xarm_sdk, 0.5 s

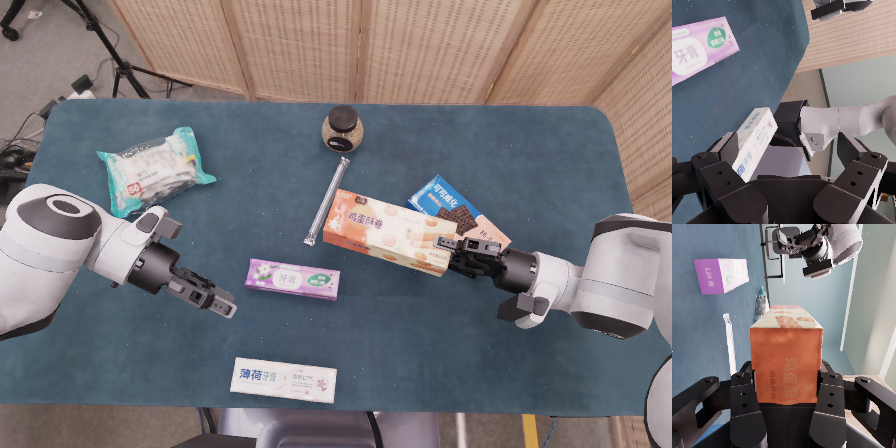R 470 -176 150, 23 97 -4, 5 3 100, 43. L 333 177 174, -30 -87 -39, -31 -30 90, 85. Camera 241 -5 842, 35 3 -94, 9 -100 0
right.set_servo_cartesian([470.4, -175.6, 150.4, 92.1, -2.2, 166.3])
right.set_gripper_position(432)
left.set_servo_cartesian([333.0, 176.7, 173.6, 113.6, -9.9, -23.7])
left.set_gripper_position(847)

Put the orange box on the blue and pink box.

right.set_servo_cartesian([466.8, -264.9, 165.7, 91.4, -0.6, 150.6])
right.set_gripper_position(430)
left.set_servo_cartesian([283.9, 137.2, 172.7, 135.1, -10.0, -43.4])
left.set_gripper_position(850)
